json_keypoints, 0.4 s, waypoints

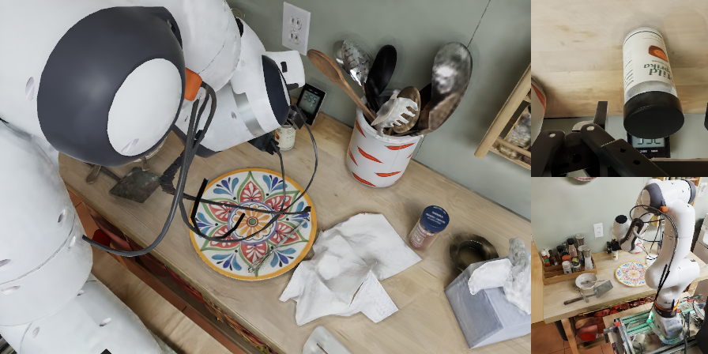R 563 91 112, 46 -3 -89, 5 100 0, 77. Camera 15 -271 821, 46 34 -82, 60 -80 1
{"arm": {"points": [508.1, 94.5, 218.6, 560.9, 42.7, 112.3, 565.8, 139.5, 111.8]}}

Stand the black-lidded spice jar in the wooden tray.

{"arm": {"points": [532.0, 93.9, 193.5, 582.8, 42.7, 86.3, 588.7, 138.5, 86.3]}}
